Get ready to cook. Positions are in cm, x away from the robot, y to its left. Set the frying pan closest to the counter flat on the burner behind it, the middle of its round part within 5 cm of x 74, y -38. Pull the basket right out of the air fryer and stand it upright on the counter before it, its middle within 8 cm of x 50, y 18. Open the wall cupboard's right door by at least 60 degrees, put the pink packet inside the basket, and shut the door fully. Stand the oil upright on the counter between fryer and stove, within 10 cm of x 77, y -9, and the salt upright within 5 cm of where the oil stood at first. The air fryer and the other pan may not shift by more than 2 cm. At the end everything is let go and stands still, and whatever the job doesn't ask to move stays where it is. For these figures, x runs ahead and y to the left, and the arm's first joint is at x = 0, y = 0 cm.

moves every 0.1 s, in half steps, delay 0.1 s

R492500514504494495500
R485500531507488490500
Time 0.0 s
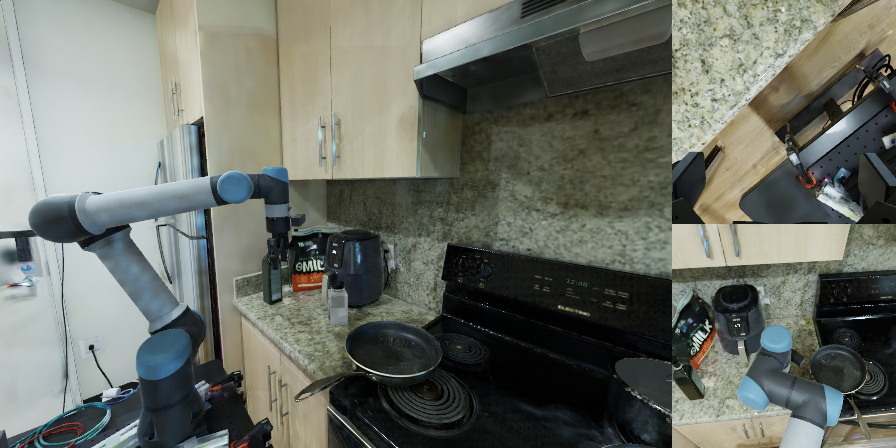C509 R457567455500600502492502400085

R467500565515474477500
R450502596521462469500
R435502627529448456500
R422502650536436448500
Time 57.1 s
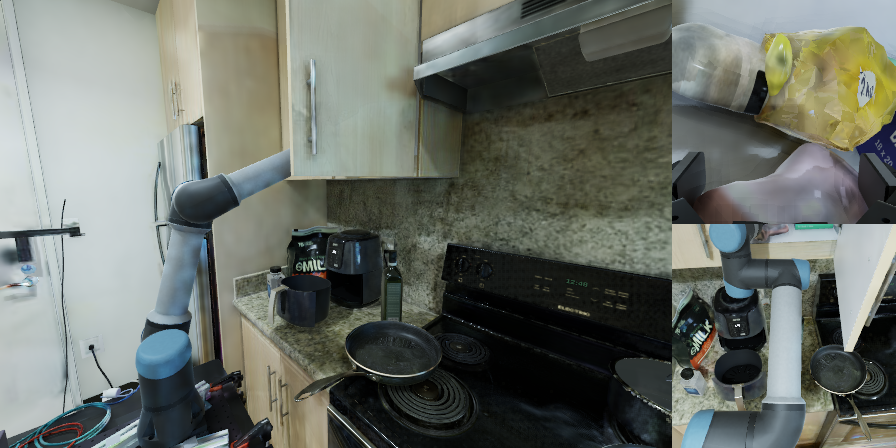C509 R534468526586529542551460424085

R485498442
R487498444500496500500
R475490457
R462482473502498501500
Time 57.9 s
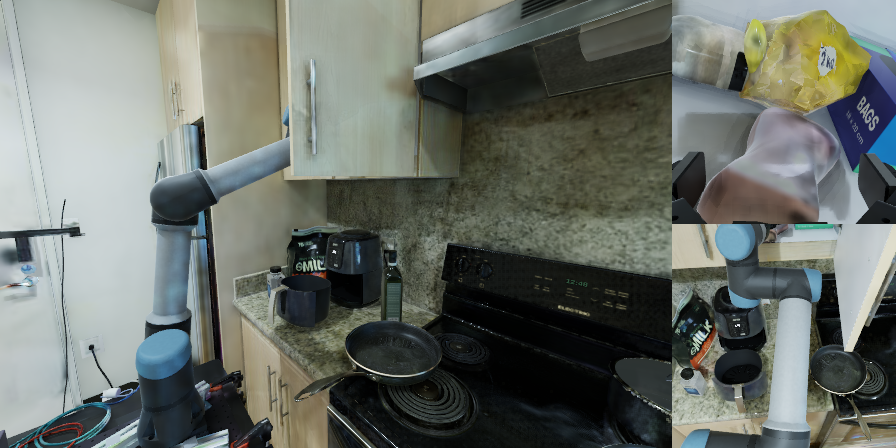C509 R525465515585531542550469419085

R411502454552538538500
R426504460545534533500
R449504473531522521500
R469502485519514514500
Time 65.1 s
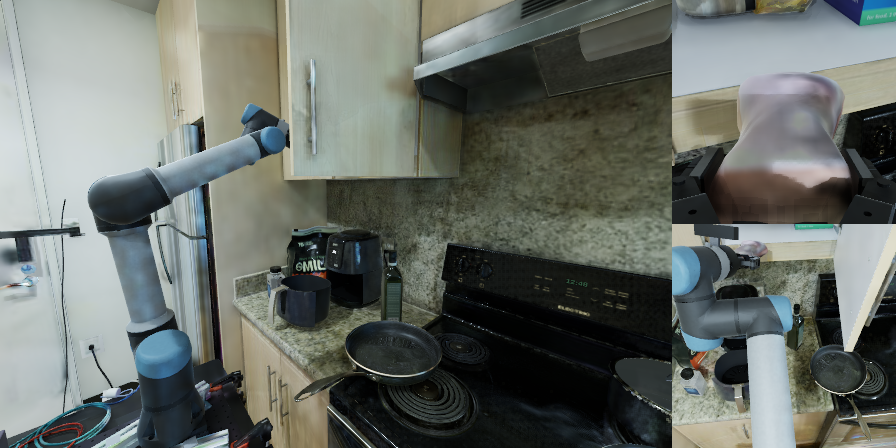C509 R488480509582547533538499407064

R411698535479470538490
R422710540478468540490
R432716541478468540490
R437718540478470542490
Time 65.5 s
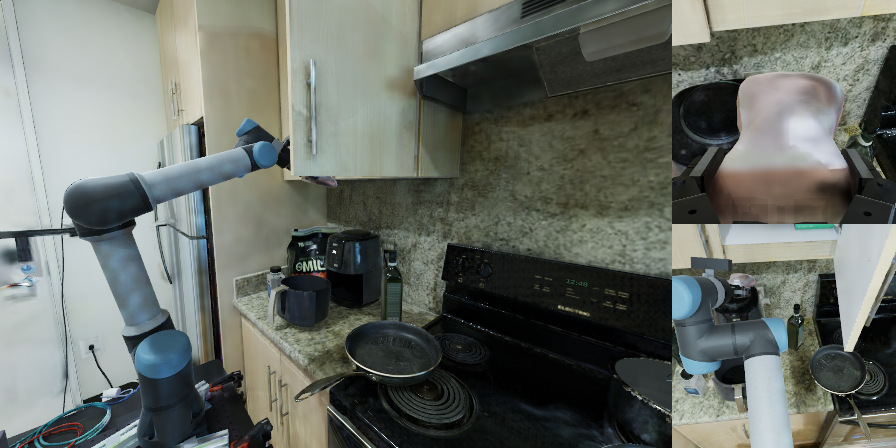C509 R478504514569562537549498413064

R444720536476474541490
R449722531476476541490
R459724526474478538490
R465728521474482538490
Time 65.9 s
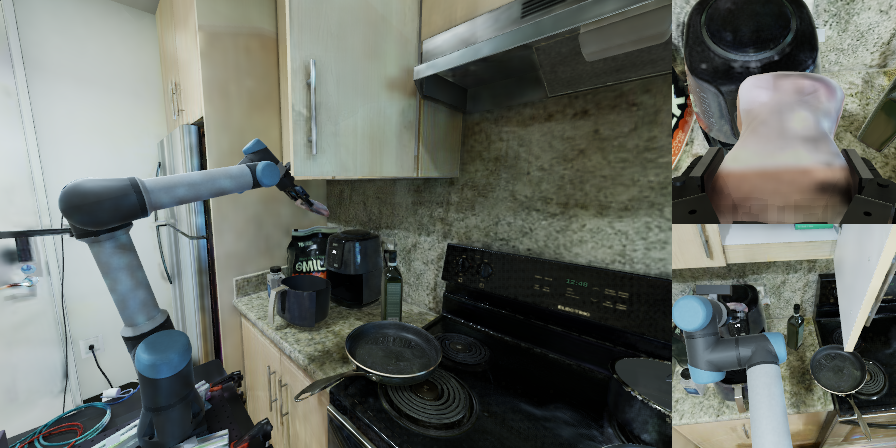C509 R472530518554576537558499419064

R475730516473484538490
R483730510473488538490
R488730505471490537490
R494730500471492537490
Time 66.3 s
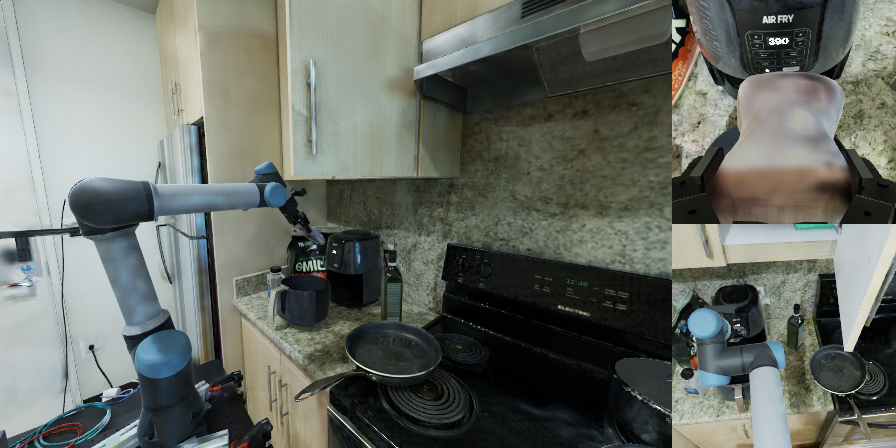C509 R469560520537588530564499423064

R494724498474494532490
R495718496478496527490
R495708496484496520490
R497700497490498514490
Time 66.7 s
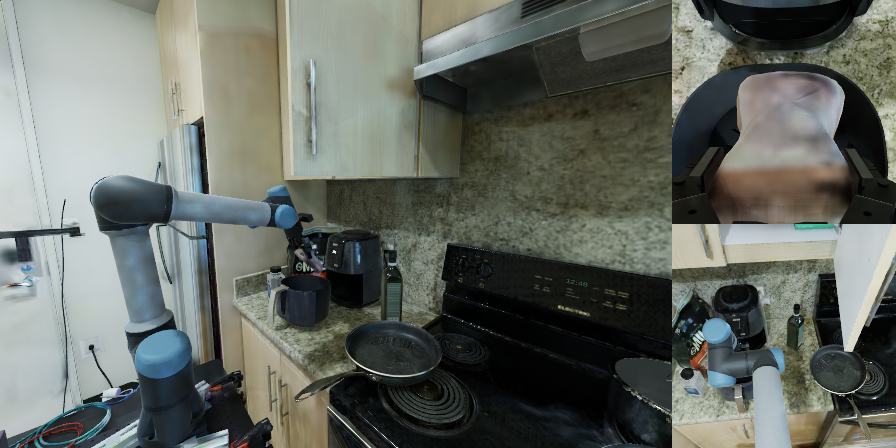C509 R469583520527594523565500424064

R495686496493498509490
R495674495496498505490
R493644494494500507490
R492618491494500507490
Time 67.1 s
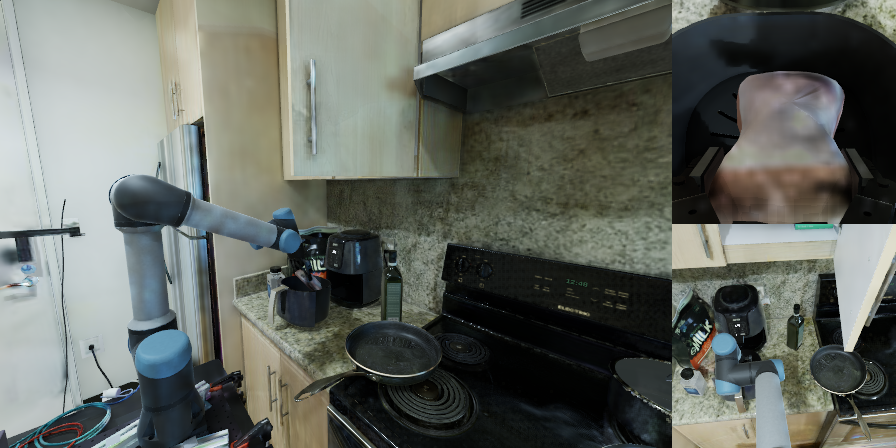C509 R468605520523595520566500425064

R492596491493500509490
R492582491491500510490
R490572491491500510490
R490568491491500510490
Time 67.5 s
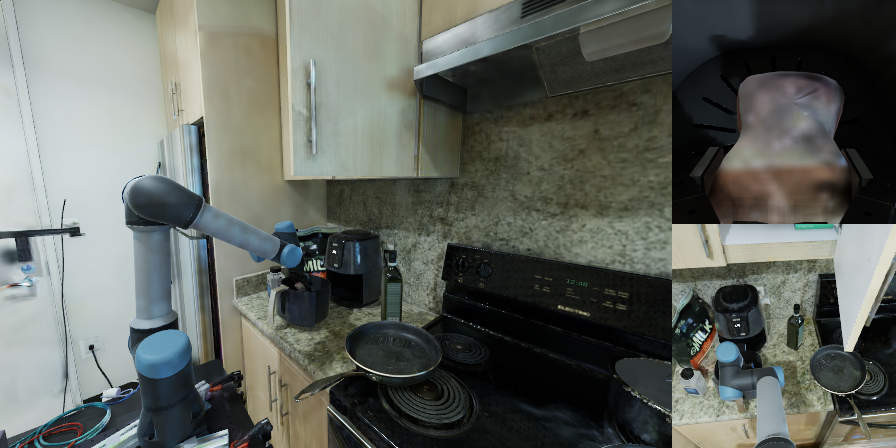C509 R467616519520596517566500425064

R488564490493500509490
R485564487493500510490
R485562487493500509490
R485558485493500509490
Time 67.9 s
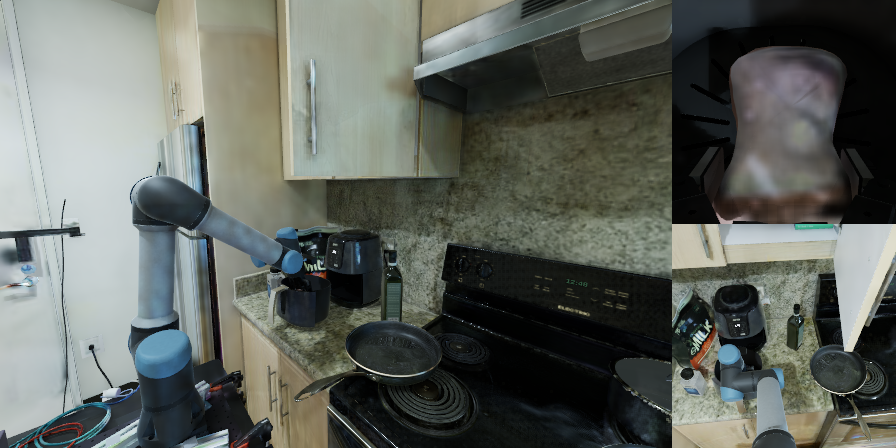C509 R466623518517597515566500425064

R489544488494500507490
R490532491495500505490
R493520494
R495514496
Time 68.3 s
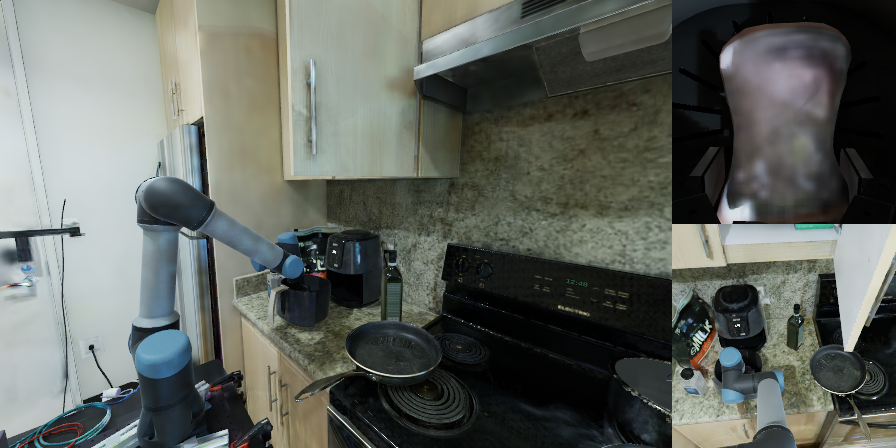C509 R465627517515598513566500425063

R497510497
R497510497
R497508497
R497506497
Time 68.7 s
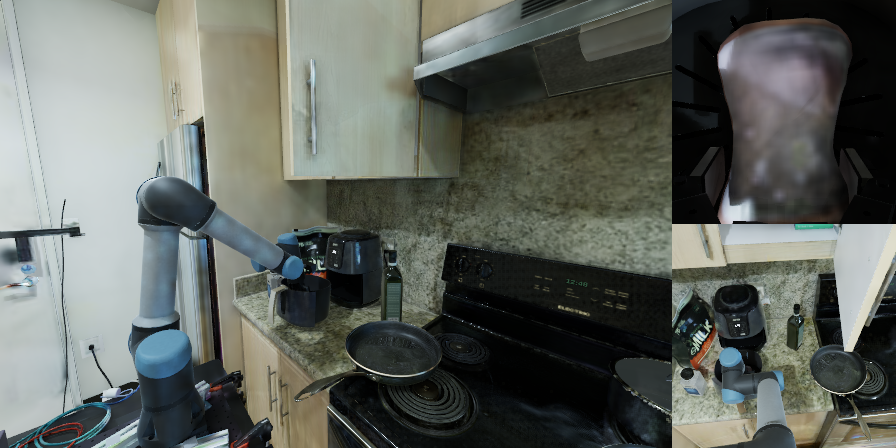C509 R465628516515598513566500425063

R498504499
hold
R500498500500500500460
R500498500502500501460
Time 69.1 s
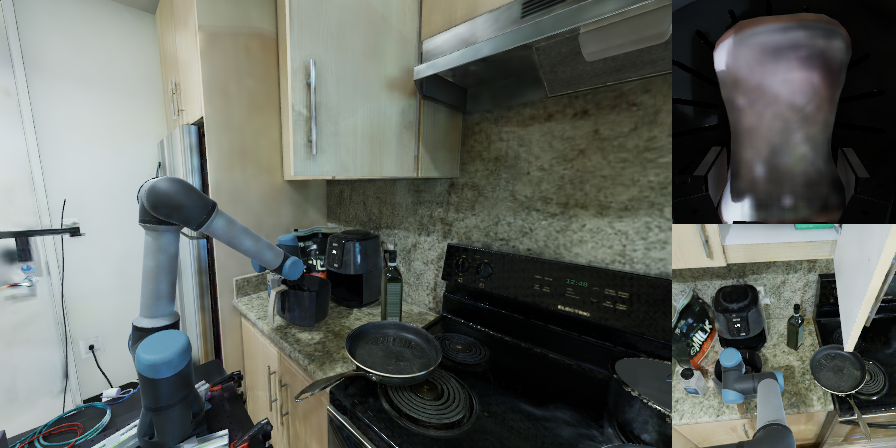C509 R464629516514598512566500425061

R500498500502500501460
hold
R502496501
R502496501
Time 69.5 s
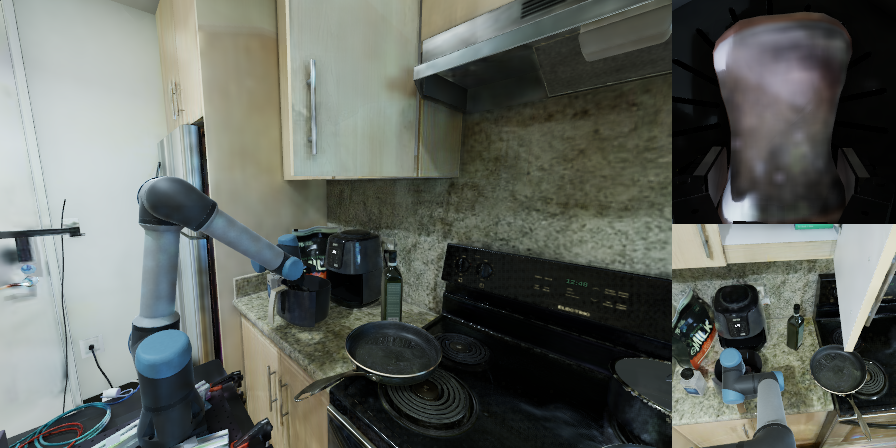C509 R464629516514598512566500425061

R502496501
R502496501
R502496501
R502498501501500498521
R501498502501500498521
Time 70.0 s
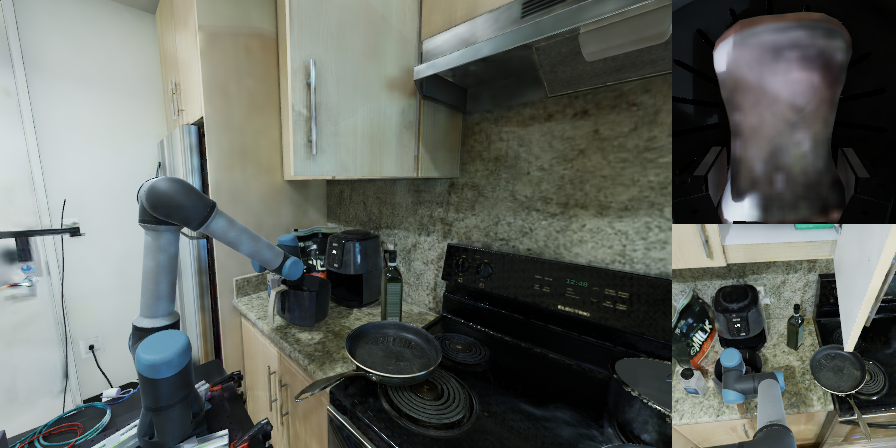C509 R464629516514598513566500425061

R501498502500500500521
R502500501500500500521
R500500500500500500521
R500500500500500500507
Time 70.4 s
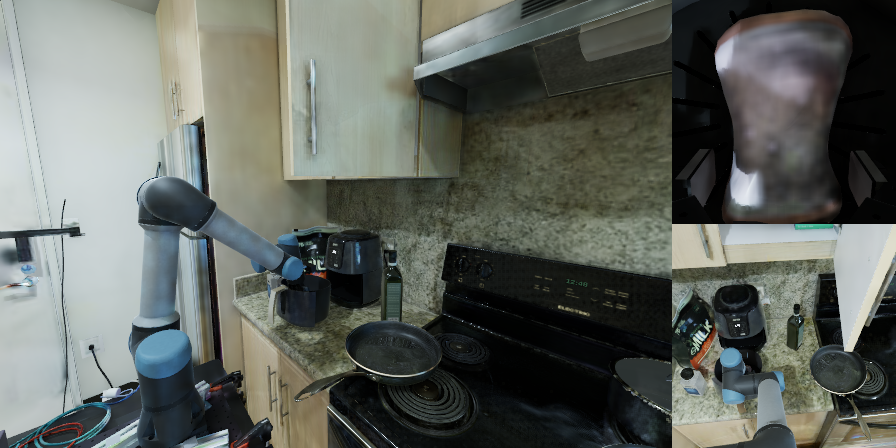C509 R464629516514598513566500425082

hold
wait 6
R500482500
R500464500
R500430500
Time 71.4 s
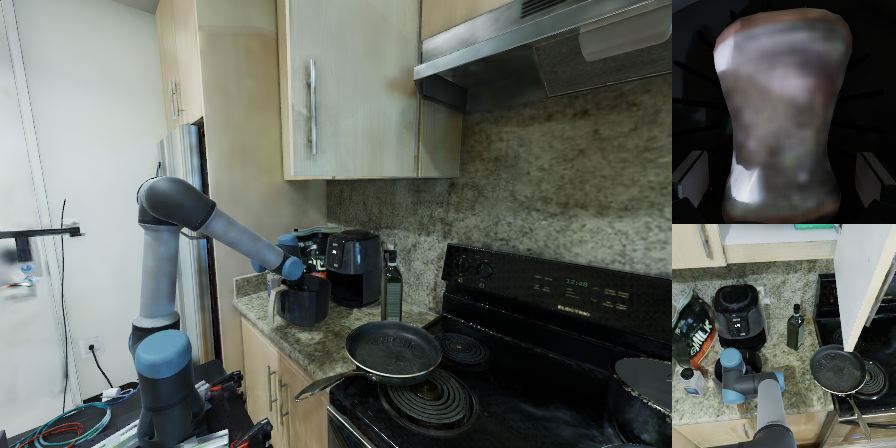C509 R464628516514598513566500425082

R501398502
R500356500
R498324499
R501300490
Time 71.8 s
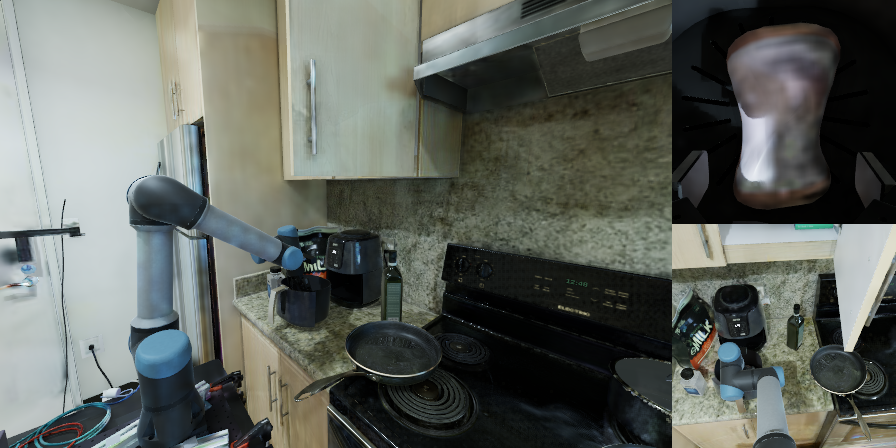C509 R464615516514598513566500425082

R502284480
R517310432504498495500
R531342390507498491500
R546394347510498488493
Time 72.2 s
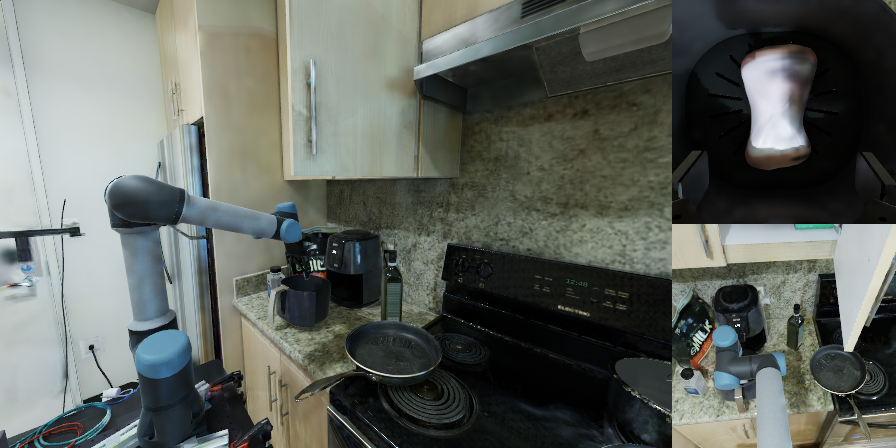C509 R465592511515598513566500425082

R556438316512498487493
R561474299515498485490
R564496290515496485490
R565508286515496485491
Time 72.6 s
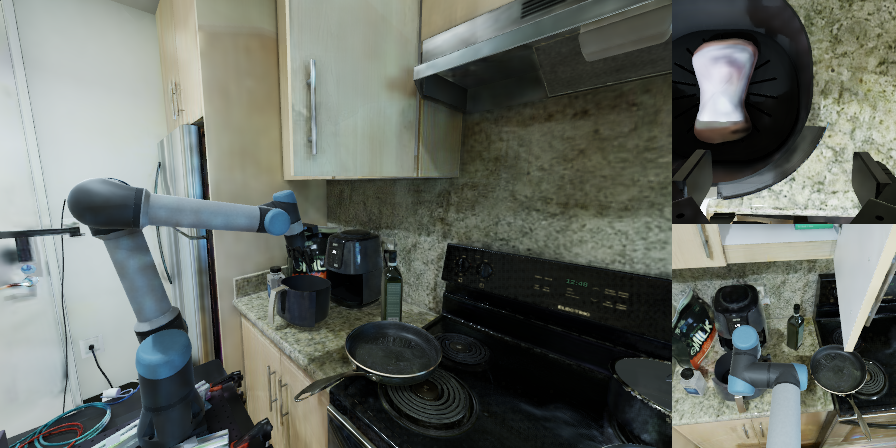C509 R473584489520596519567500425075

R566512284515496484494
R566514284515496484492
R566516284515496484494
R566516284513496483492
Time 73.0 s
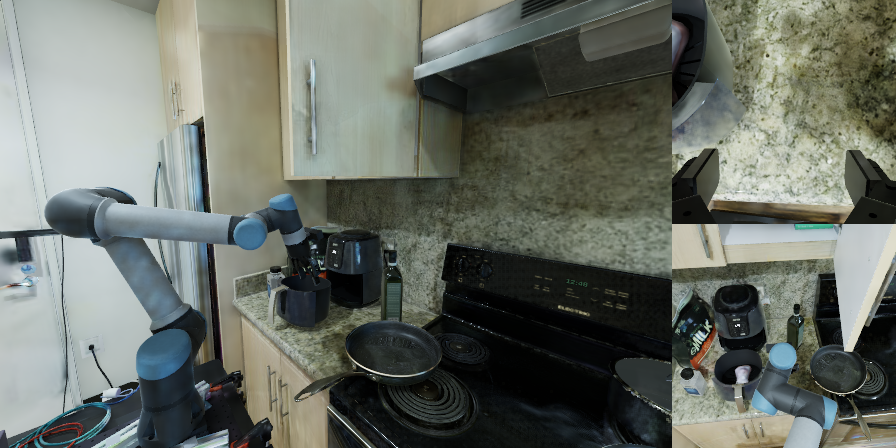C509 R481585463526593525568501427069

R564516283513496485493
R564516283515498485492
R564516283515498485494
R564514283515498485492
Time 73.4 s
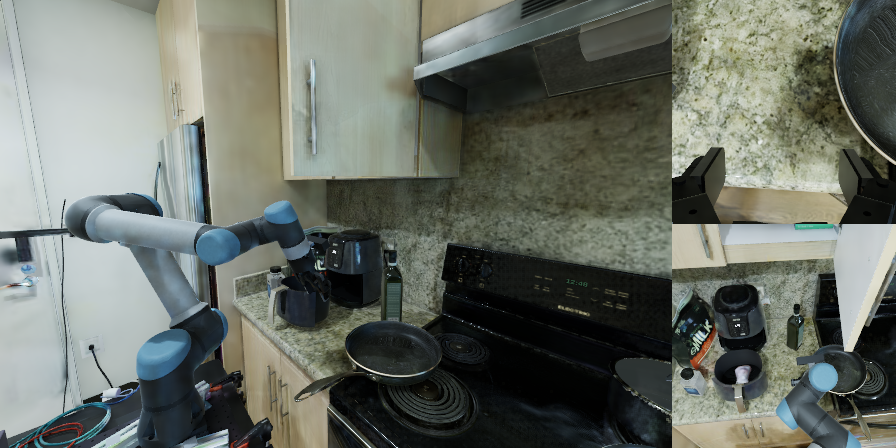C509 R490586437531590531569500428062

R566514284515498484493
R566518284515496484492
R567520286515496484494
R560548318515498484494
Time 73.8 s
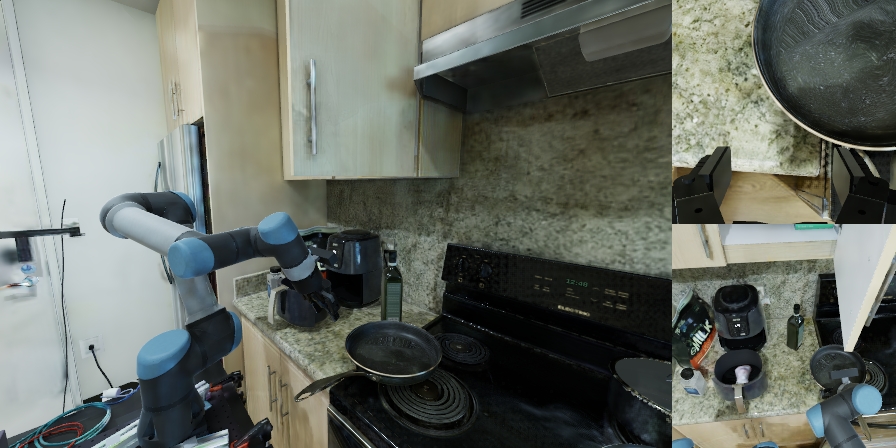C509 R498588412536586536570500429056

R553578351518498482500
R539586399515500485500
R528588439512500487500
R515566469509500492500
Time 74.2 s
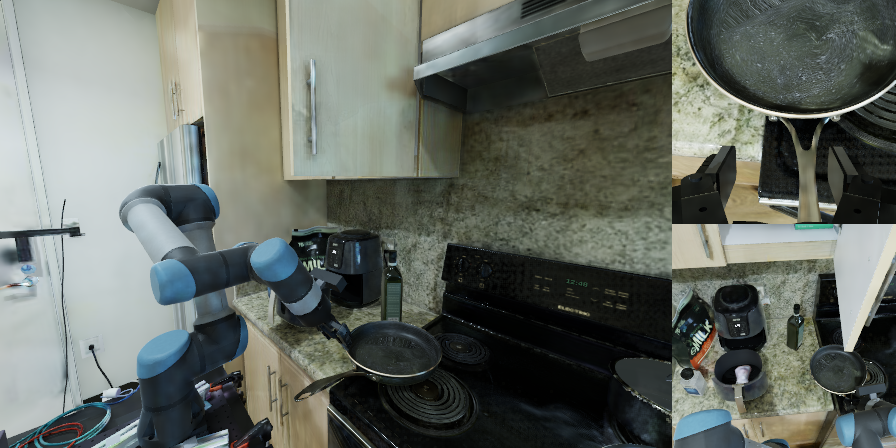C509 R504598394542580542571500429051

R508546486505500495500
R504526495
R501516498
R500510500
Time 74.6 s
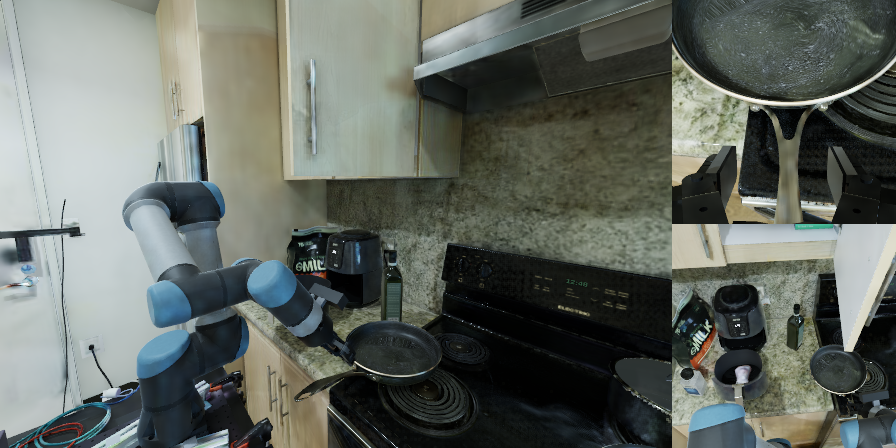C509 R505601393543579543571500429051

R499506502
R499504502
hold
hold
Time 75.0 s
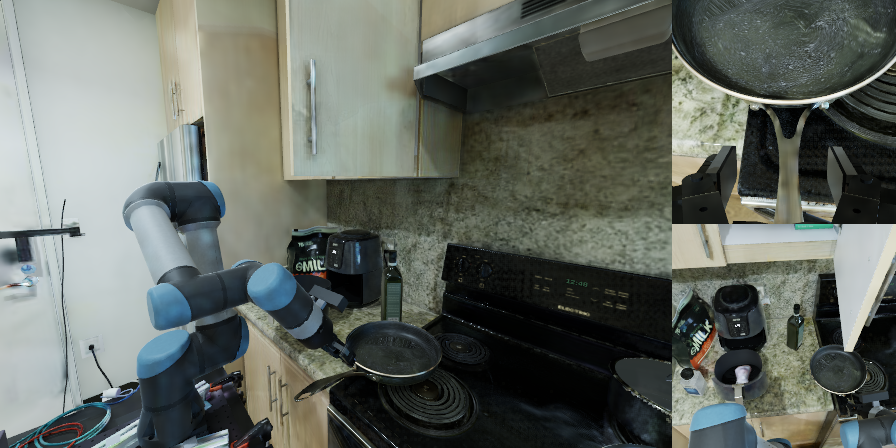C509 R505602393543579544571500429051

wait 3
R502510499504500495500
R507522498509500490500
R512544501512500489495
R515562504512500489495
R517572507509500490495
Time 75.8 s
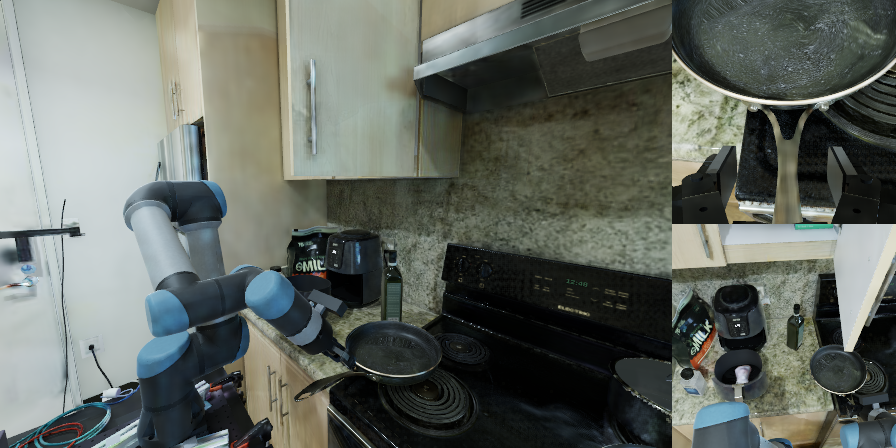C509 R506605393546576546571500429051

R516576511506500493490
R512566510
R508554509
R505536505500500500460
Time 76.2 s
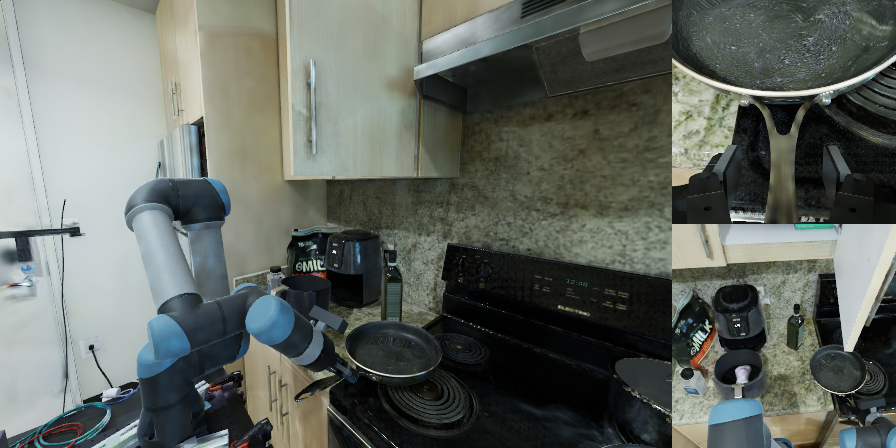C509 R507614394548573548571500429044

R503522503500500500460
R501512502500500500460
R499506502500500500460
R499504502500500500467
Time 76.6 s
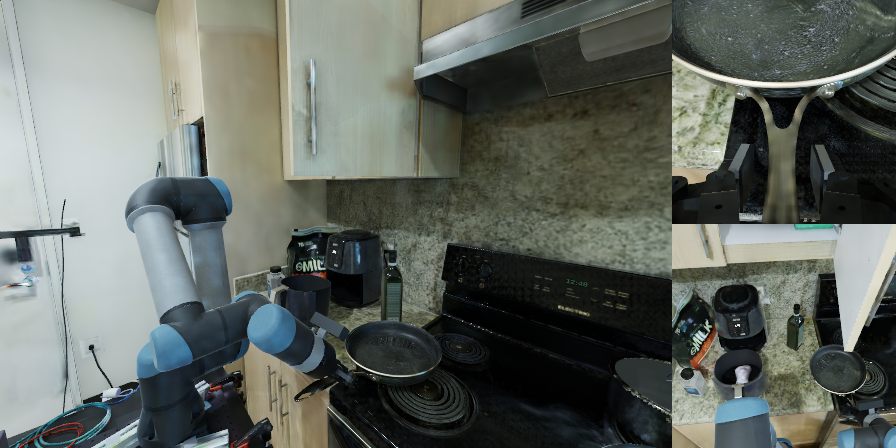C509 R508617394548573548571500429019

R499502502500500500481
R499502502500500500485
R500502500500500500485
R500500500500500500485
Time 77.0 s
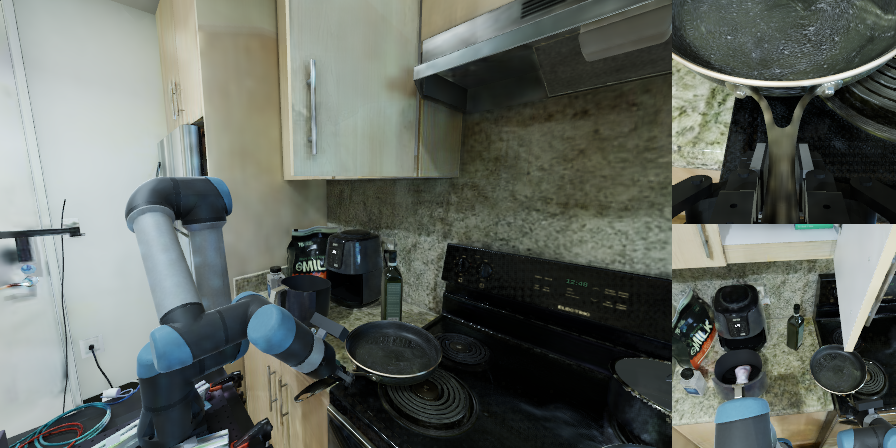C509 R508617394548573548571500429015

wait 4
R500488500502498499490
R500476500505498495490
R500456500509500490490
R502440499512500487490
R505432497513500485490
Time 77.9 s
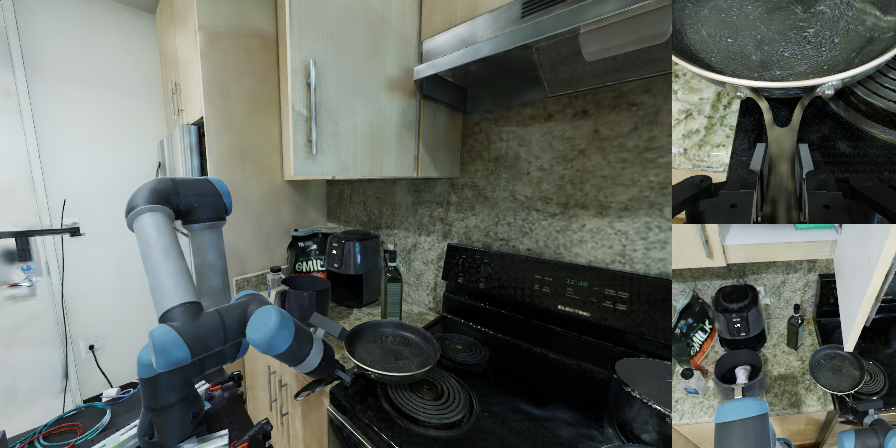C509 R507615395549571551571501430015

R507430496513500483490
R507444496510500486490
R508458494505500489490
R506470493502500492490
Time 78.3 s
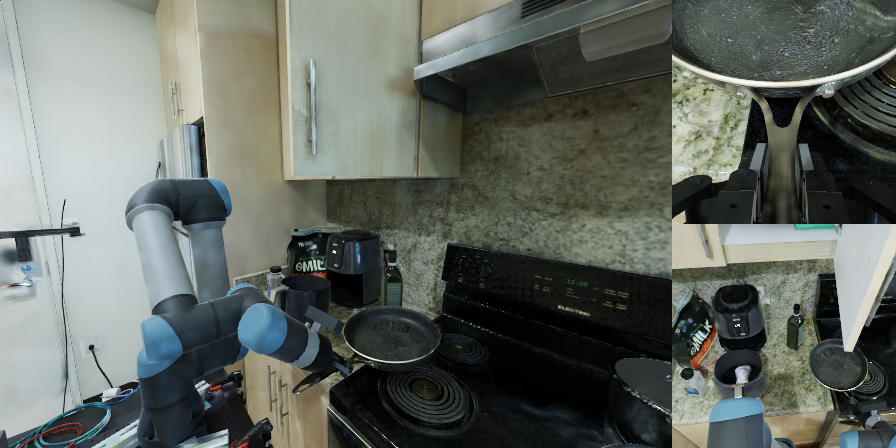C509 R507609396552566555571502430015

R506478493
R506482493
R506484493
R506486493
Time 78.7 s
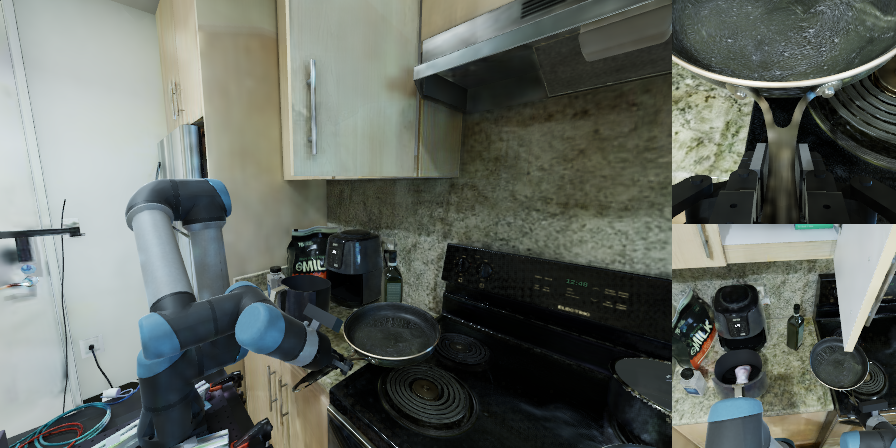C509 R507607395553565555571501430015

R505490495
R503494497
hold
hold
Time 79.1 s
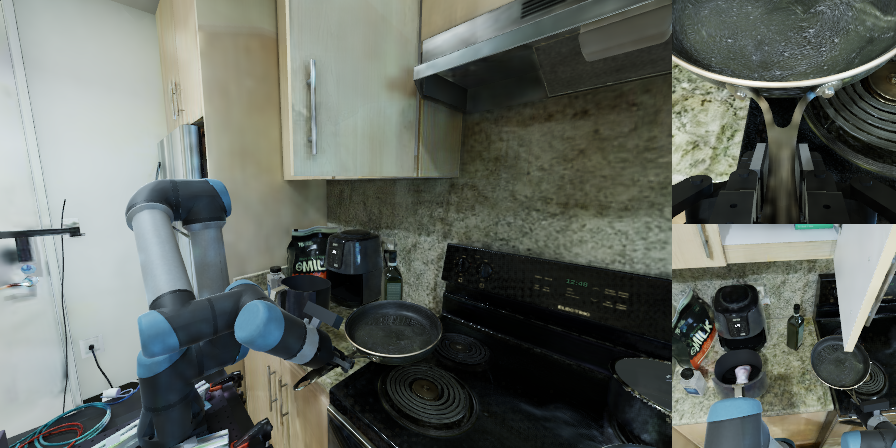C509 R508606395554564555571500430015

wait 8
R517502505
R535502508
R574502517
R610500523
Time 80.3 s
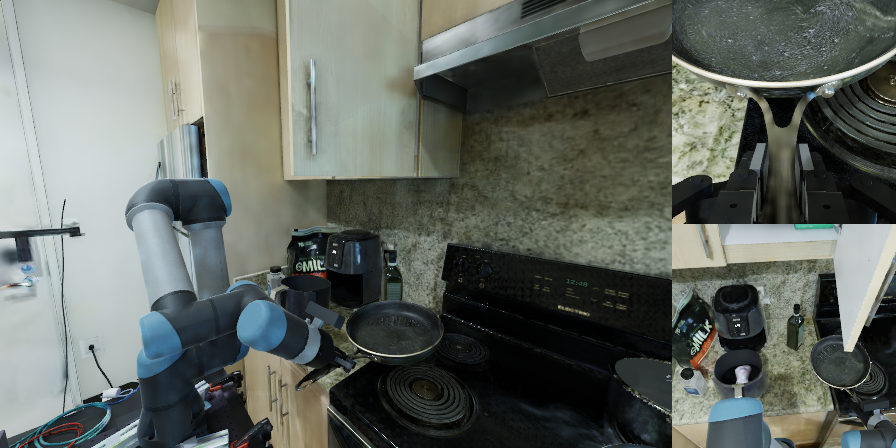C509 R510607395554564555571500430015

R642498528
R661496533
R673494535
R679494536
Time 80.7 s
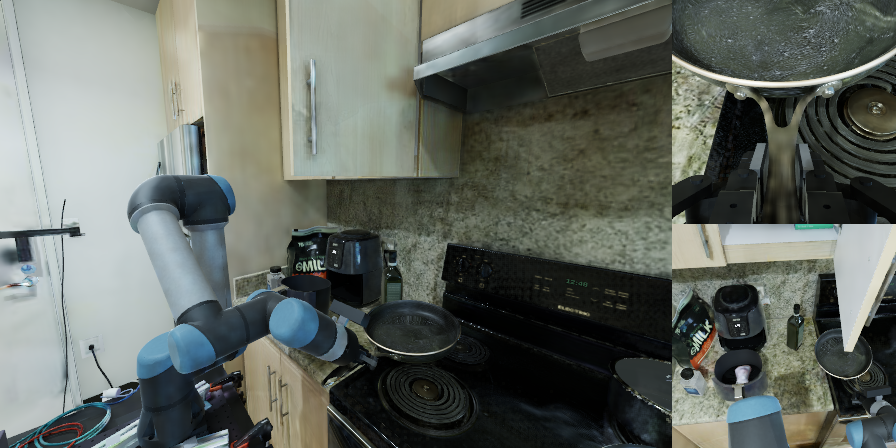C509 R529607399553565555571501430015

R683496537
R683496537
R667508535
R647520531
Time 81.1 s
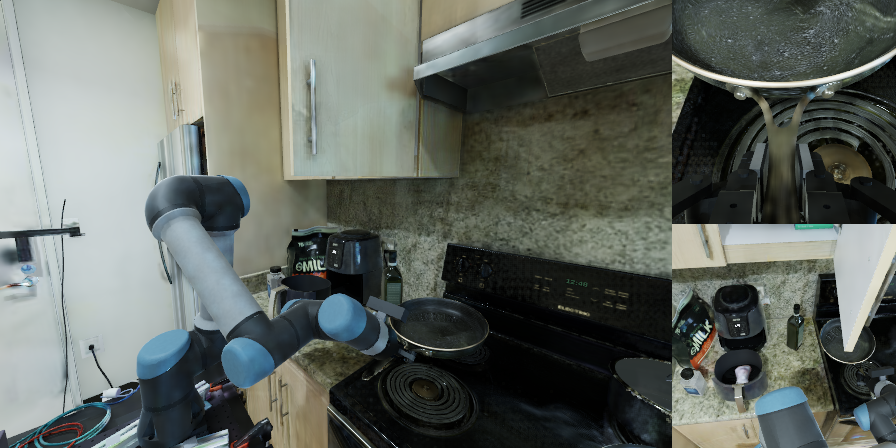C509 R548607403553565555571501430015

R606536524498500501490
R568550515
R540548507492500506490
R522540504489500509490
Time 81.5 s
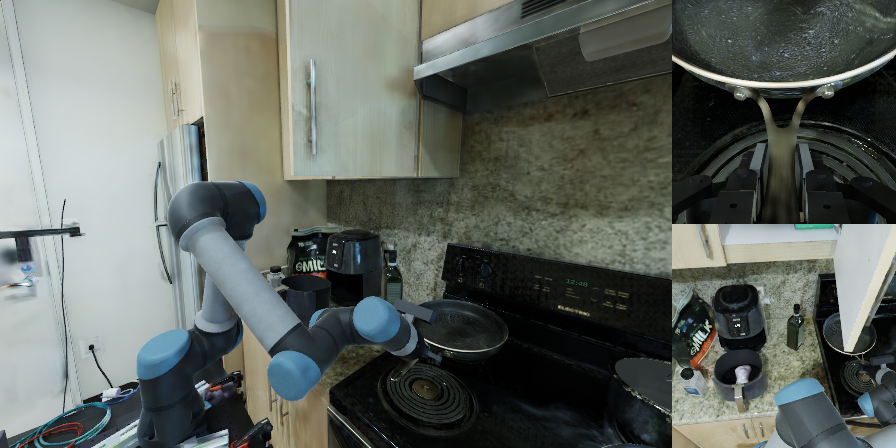C509 R560613405552566554571501430015

R513532499487500511490
R506524500484500512490
R504516499489500509490
R504508499492500506490
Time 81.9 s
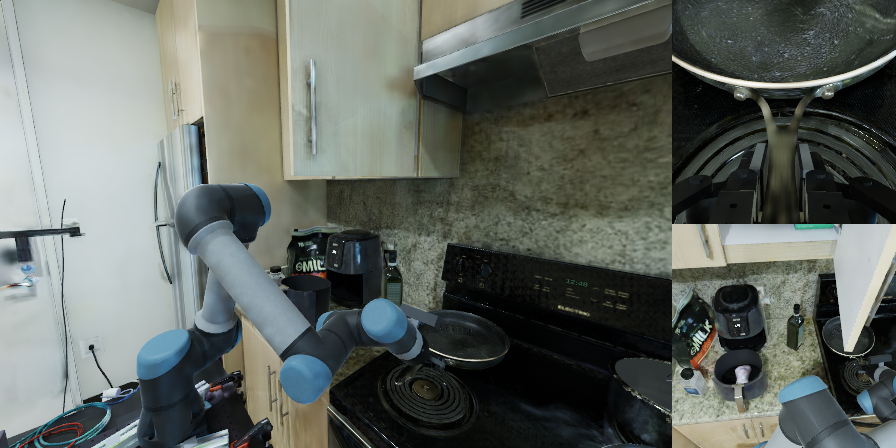C509 R561616405549571550571501430015

R504502499495500503490
hold
hold
hold
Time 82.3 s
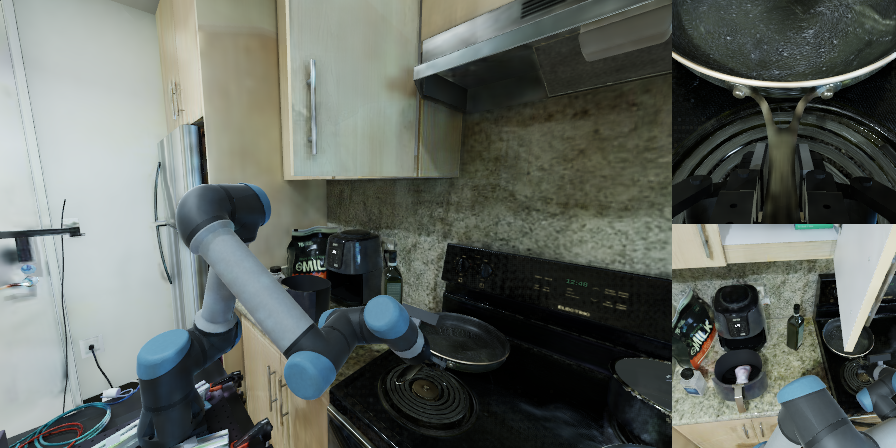C509 R561616405549572549571500430015

hold
hold
hold
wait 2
R500500500500500500527
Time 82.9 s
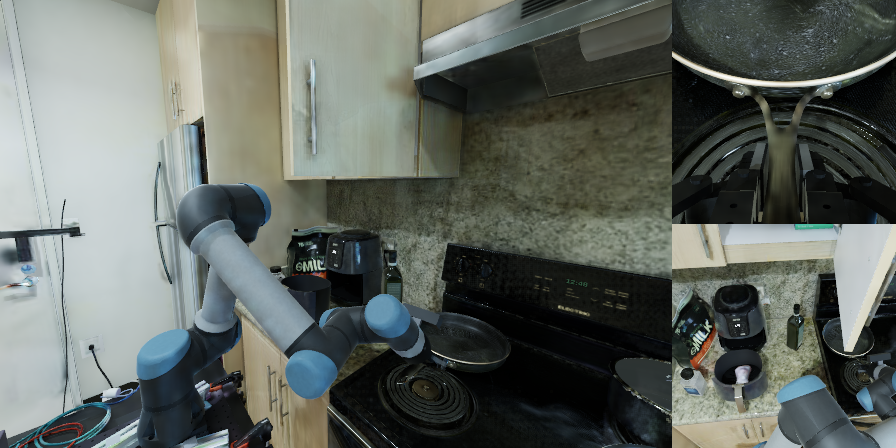C509 R561616405548573549571500430015

R498500499500500500527
R498500499500500500527
R498500499500500500527
R500500500500500500525
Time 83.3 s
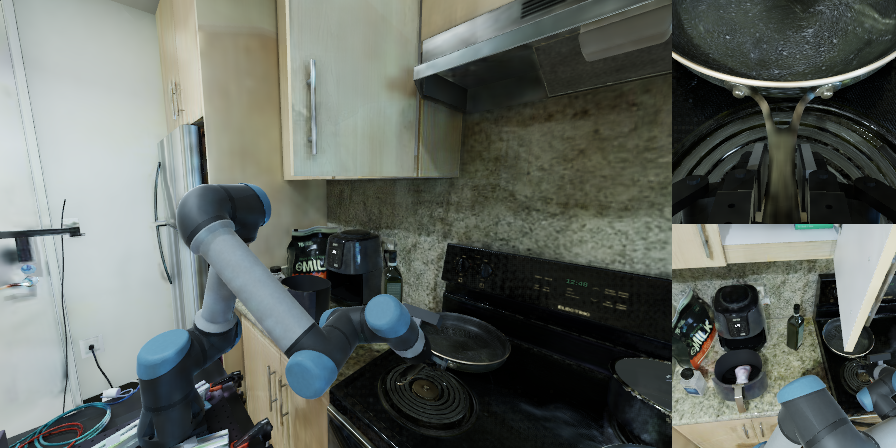C509 R561616405548573549571500430033

R500500500500500500510
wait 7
R498484499
R497466497
R493424496501502498500
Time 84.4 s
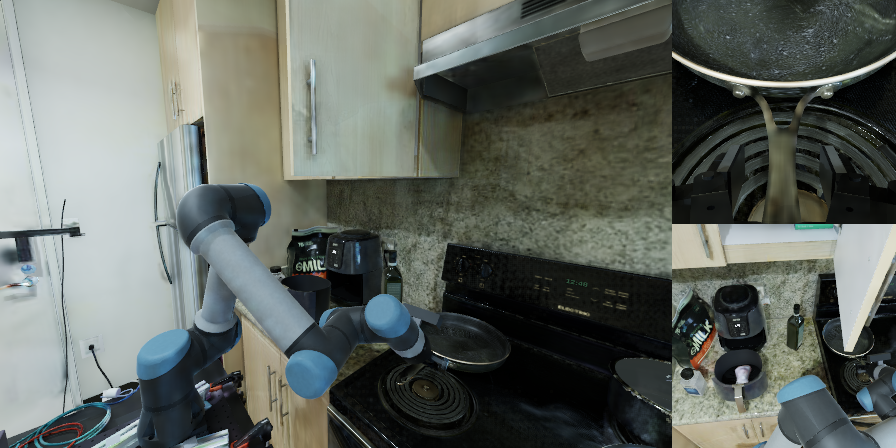C509 R561616405548573549571500430043

R489386495
R476354510509514482495
R466332526518524468495
R456332546526536451489
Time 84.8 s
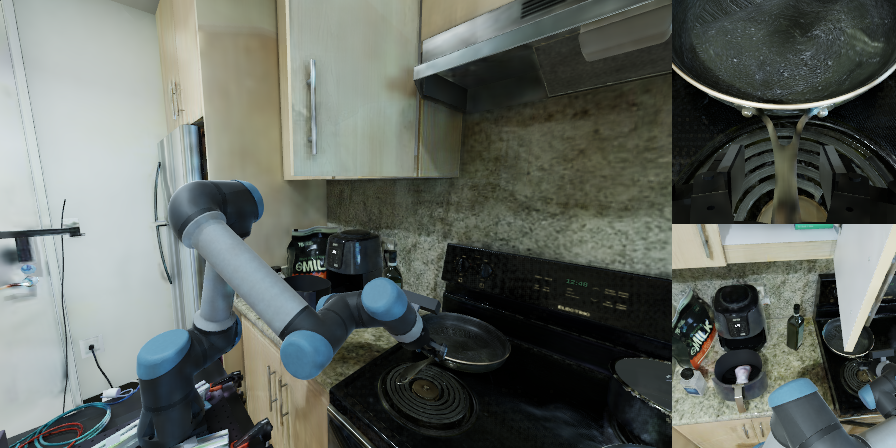C509 R559602406552570549569499427043

R448338560533544441489
R441348568537546436487
R436356571538548432489
R429352573541546429487
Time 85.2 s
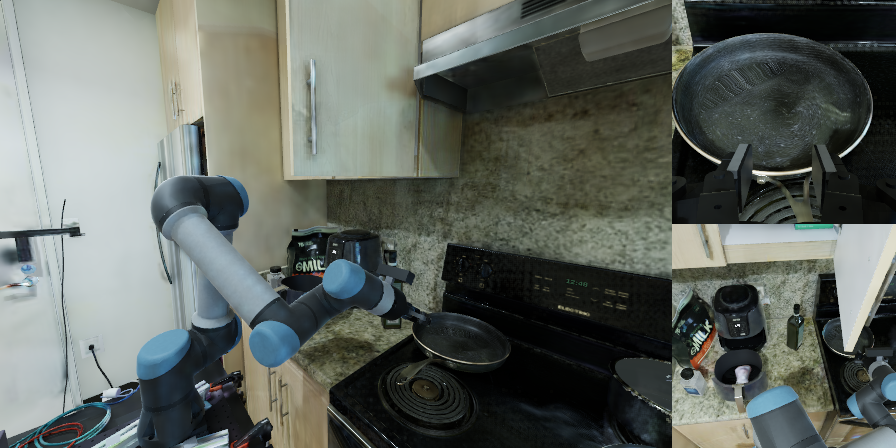C509 R554583412576548544553494415032

R423348574544546427490
R409332565552536421486
R395316555557524416489
R381308531560504415487
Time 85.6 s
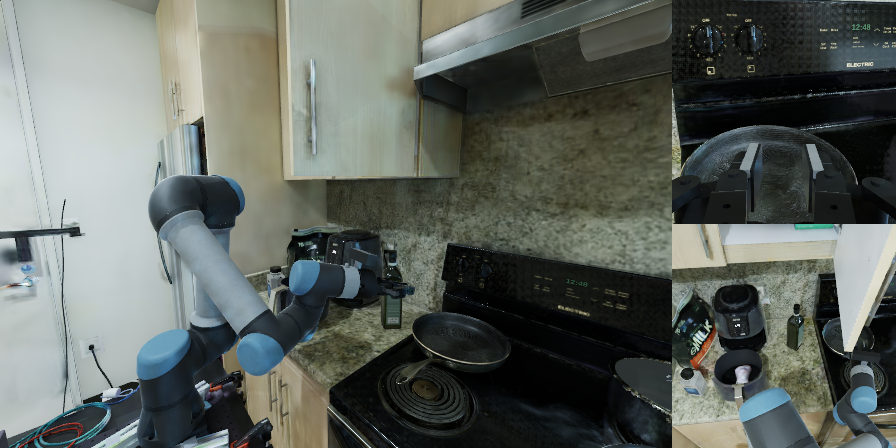C509 R546564419593515534535496406022

R370308511560484415490
R370322490556466420490
R374338476548456426493
R378348467543448429491
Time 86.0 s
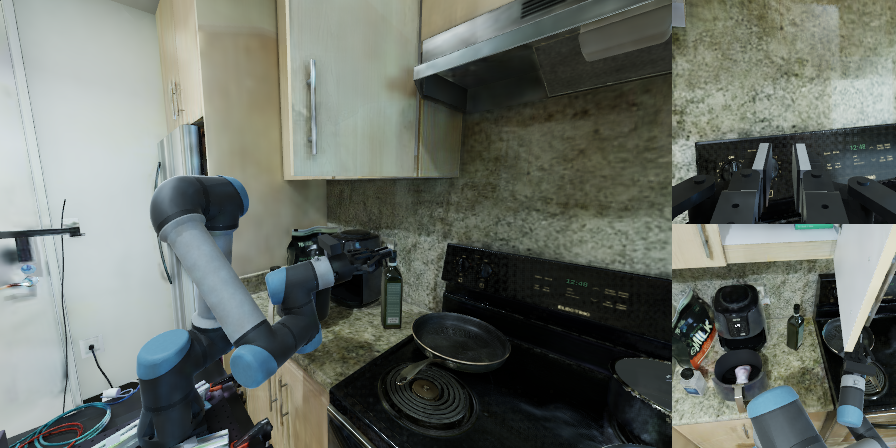C509 R532540420588472538541507409011

R380354460540446432494
R379348457541442430492
R376340454541436429493
R383332471539434436494
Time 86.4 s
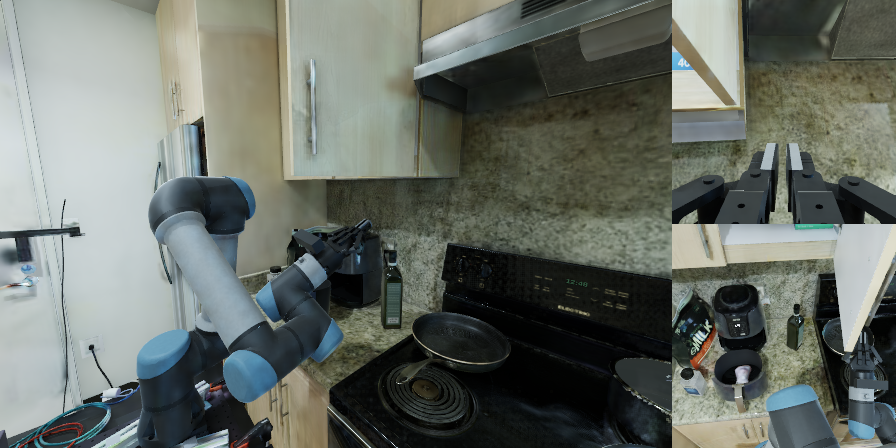C509 R518521415567442546561507421005

R393330488534430445500
R414336511528432460500
R430342528522434473500
R449366533516444482500
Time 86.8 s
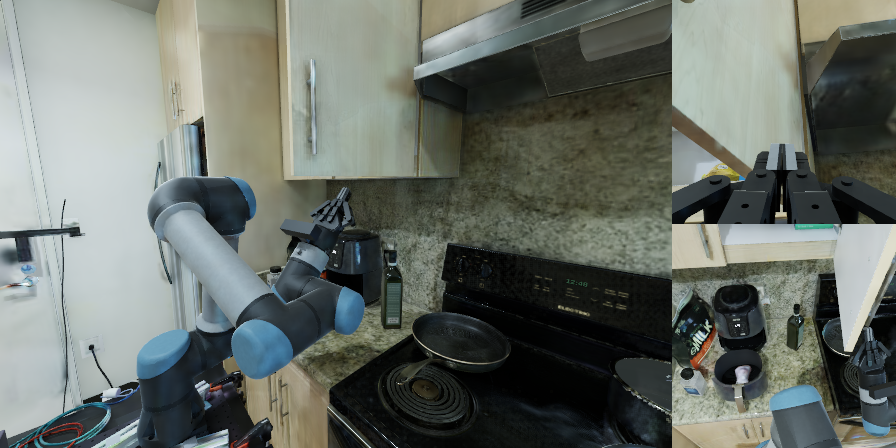C509 R506501413539423551581502442001

R461390535512454489500
R474424526506468493499
R484452518504480495499
R490472512503488497499
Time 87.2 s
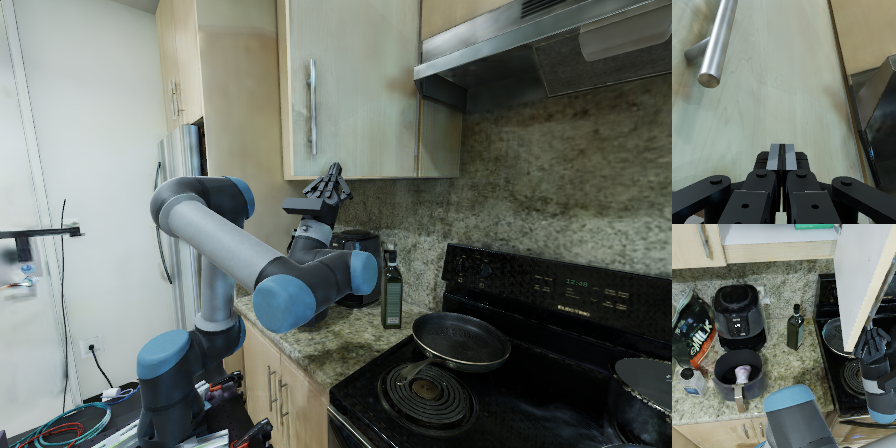C509 R502489417526420553590501457001

R494486507501494498499
R497492503
R498496501
hold
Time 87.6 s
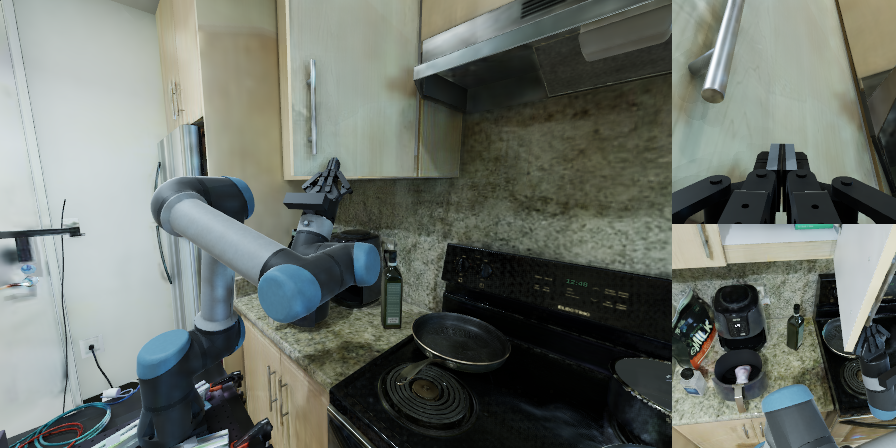C509 R501487418524419554591500460001

hold
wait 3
R496500507
R494500515
R490502522
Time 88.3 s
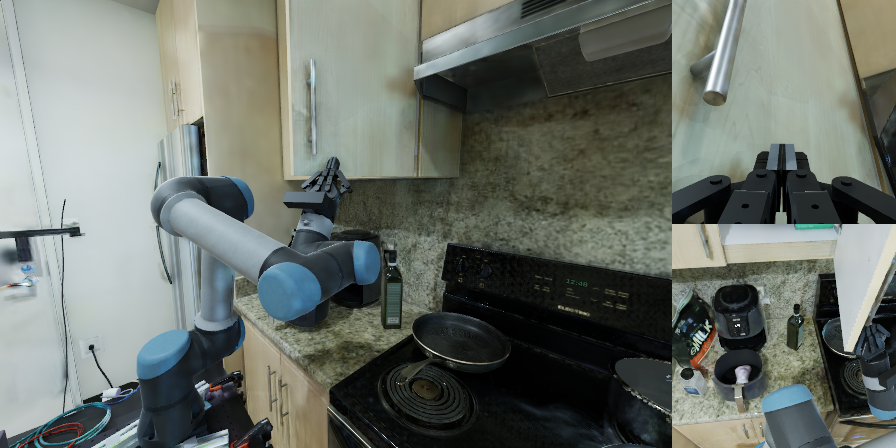C509 R501487418523419554592500460001

R486502527
R480504542502504501499
R473504552501506502499
R463504573501510502499
